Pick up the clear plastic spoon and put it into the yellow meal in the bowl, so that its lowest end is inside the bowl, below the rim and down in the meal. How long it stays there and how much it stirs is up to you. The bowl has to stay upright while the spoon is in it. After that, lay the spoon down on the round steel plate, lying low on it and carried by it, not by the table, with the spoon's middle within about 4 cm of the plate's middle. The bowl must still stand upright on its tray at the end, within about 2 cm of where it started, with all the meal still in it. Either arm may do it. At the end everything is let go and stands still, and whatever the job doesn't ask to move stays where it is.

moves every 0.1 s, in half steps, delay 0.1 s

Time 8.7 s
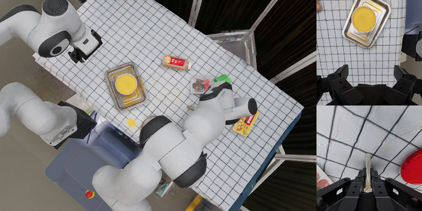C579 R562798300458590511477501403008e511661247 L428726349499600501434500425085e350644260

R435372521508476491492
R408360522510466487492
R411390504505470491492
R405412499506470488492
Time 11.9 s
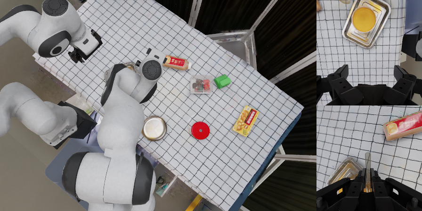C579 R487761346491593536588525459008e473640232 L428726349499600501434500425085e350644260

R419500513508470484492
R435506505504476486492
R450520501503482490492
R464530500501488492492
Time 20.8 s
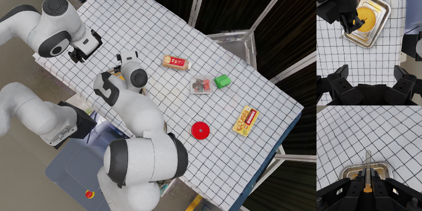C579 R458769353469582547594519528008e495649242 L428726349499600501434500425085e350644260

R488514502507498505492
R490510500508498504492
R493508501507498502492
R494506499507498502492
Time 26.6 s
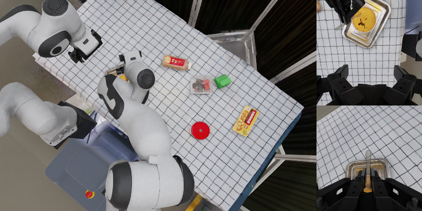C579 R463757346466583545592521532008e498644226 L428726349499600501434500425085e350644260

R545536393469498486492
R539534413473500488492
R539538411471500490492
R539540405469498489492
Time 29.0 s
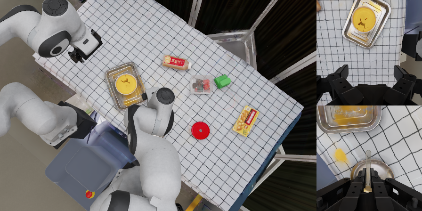C579 R493780289482598492593520532008e494640207 L428726349499600501434500425085e350644260

R515564458485500491492
R515556465487500490492
R514550469488500492492
R516542472490502490492
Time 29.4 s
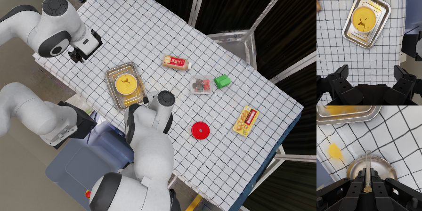C579 R493787286481598489592522532008e489639216 L428726349499600501434500425085e350644260

R519536475491500489492
R515528478493502491492
R509524480493504495492
R504524482494506499492
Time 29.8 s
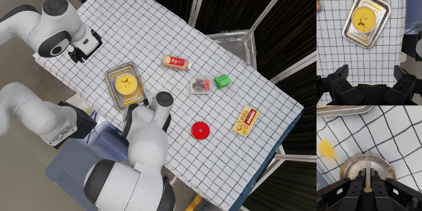C579 R496792284485598487592518533008e486639223 L428726349499600501434500425085e350644260

R499520486496506501492
R496514488496506501492
R495508491496506501492
R497504492497506500492
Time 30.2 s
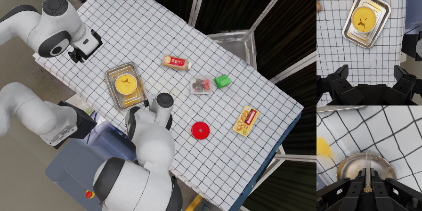C579 R496795283485598486592519533008e491641223 L428726349499600501434500425085e350644260

R499502493496506498492
R501502492496506498492
R501502492496504498492
R501500492
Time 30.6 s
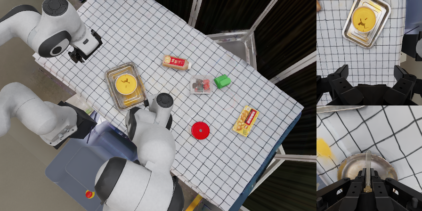C579 R496795283485598486593519532008e491641223 L428726349499600501434500425085e350644260

R499500493
R499500493
R499500493
R499500493
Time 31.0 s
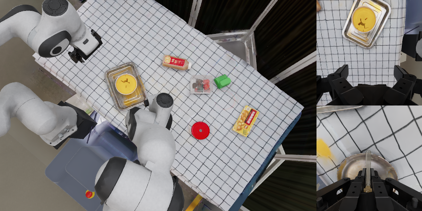C579 R496795283485598486593519531008e491641223 L428726349499600501434500425085e350644260

R501500494
R502500496
hold
hold
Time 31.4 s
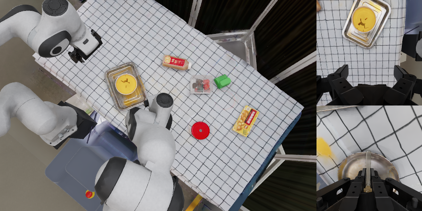C579 R495795282485598485593519531008e491641223 L428726349499600501434500425085e350644260

hold
hold
R503500500500500500518
R503498500500500500518
R503498500500500500518
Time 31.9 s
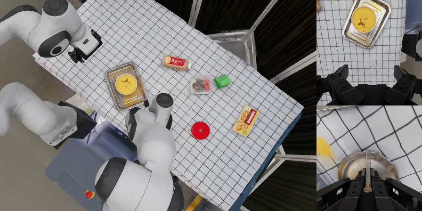C579 R495795282485598485593519531013e491641223 L428726349499600501434500425085e350644260

R501496502500500500509
R501480502
R504466505
R506466501
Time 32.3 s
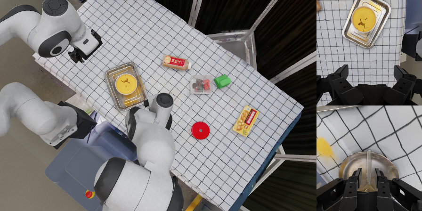C579 R495794283484598485593520530026e489640224 L428726349499600501434500425085e350644260

R516436498499498496540
R521408494498496494540e560502363
R522374503501496492540e614516305
R519336521505494491540e669528253
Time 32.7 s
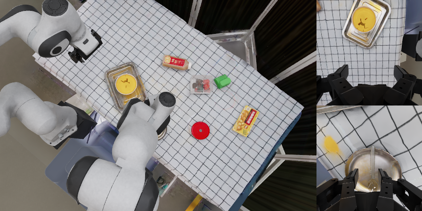C579 R495790280482597482593522528043e475638225 L428726349499600501434500425085e350644260

R505344529509496495537e703530250
R495360532511496501528e728532256
R487382528514496504519e749534270
R482406522511498507510e762538290
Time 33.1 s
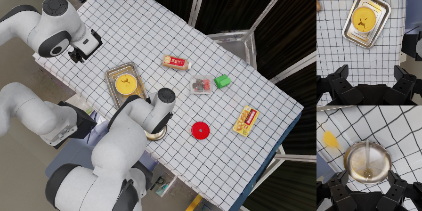C579 R499780281488597481594517529079e465637219 L428726349499600501434500425085e350644260

R478430515508498507500e768542310
R477452510505500509500e767544334
R477468506503500508500e759548356
R477480503502500509500e745548377
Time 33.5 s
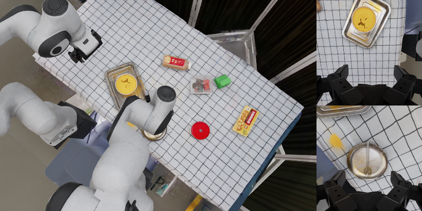C579 R500772283489598485594515530084e468636209 L428726349499600501434500425085e350644260

R477490503499500508500e727550394
R476498501499500508500e705550411
R474504500497500510500e682548430
R470510498499500511500e653544448
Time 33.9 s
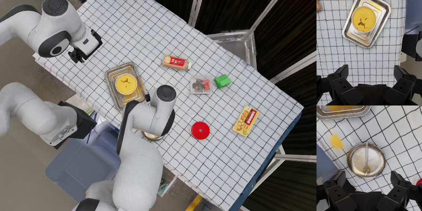C579 R500769284490599486594514530084e480637200 L428726349499600501434500425085e350644260

R469514496497500512500e619538464
R473510498499500511500
R480500503501500507500
R488492507
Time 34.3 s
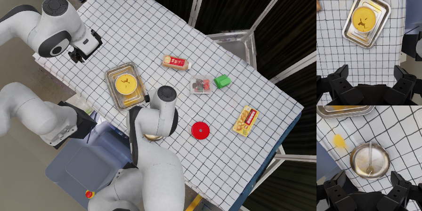C579 R498771282486598484594518530084e495641195 L428726349499600501434500425085e350644260

R492492506
R494494505
R494494505
R497494505
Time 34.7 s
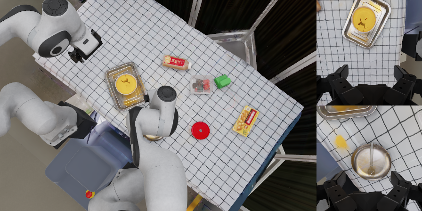C579 R497771283486598485594518530084e497641195 L428726349499600501434500425085e350644260

R498496504
hold
hold
hold
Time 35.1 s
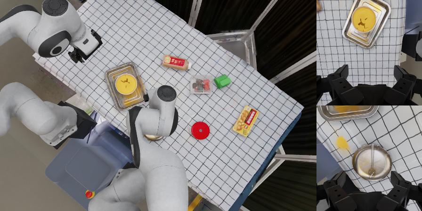C579 R497770283485598485593519530084e497642194 L428726349499600501434500425085e350644260

hold
hold
hold
hold
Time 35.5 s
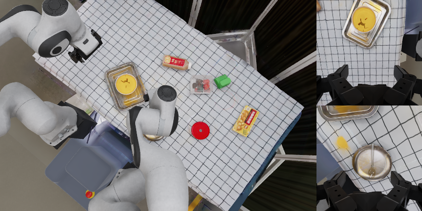C579 R497770283485598485593519530084e497642194 L428726349499600501434500425085e350644260

hold
hold
hold
hold
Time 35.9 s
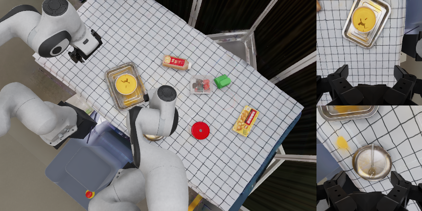C579 R497770283485598485593519530084e497642194 L428726349499600501434500425085e350644260

hold
hold
hold
hold
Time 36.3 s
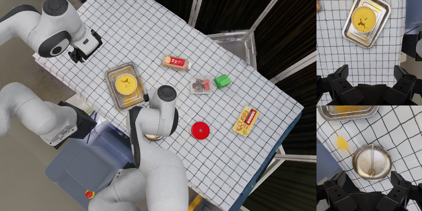C579 R497770283485598485593519530084e497642194 L428726349499600501434500425085e350644260

done
